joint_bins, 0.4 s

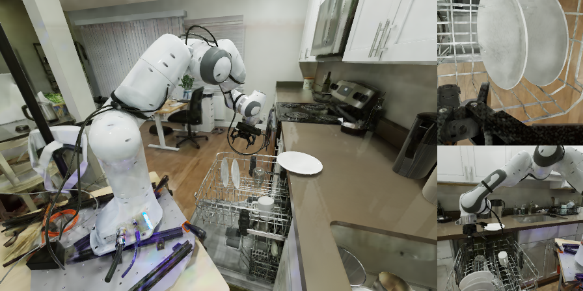R joints -6 44 21 -93 1 127 -31, 629 185 -23, -19 22 -96, -63 72 29, 88. Camera -17 -513 452, 51 73 -44, 82 -58 -1

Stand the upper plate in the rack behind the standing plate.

129 129 127 129 128 128 128 255
